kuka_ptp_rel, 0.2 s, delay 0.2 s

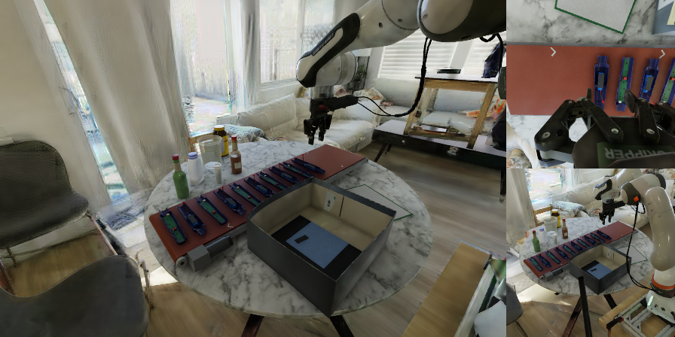R joints 3 31 -24 -92 14 121 -27, 656 -201 178, 0 0 -100, -1 100 0, 58. Camera 118 510 510, 71 -53 -46, -60 -80 -3

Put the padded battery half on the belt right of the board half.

GRIP(58.6)
